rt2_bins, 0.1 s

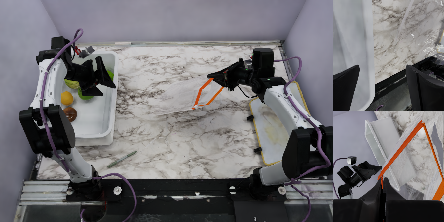R 368 -141 242, 59 66 -47, -41 -25 -88, 1. L 340 259 211, 31 -57 -76, 6 -79 62, 72. Camera -195 16 970, 50 2 -87, 0 -100 -2

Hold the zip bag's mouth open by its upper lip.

0 132 129 126 124 134 114 255 132 138 126 146 124 133 36
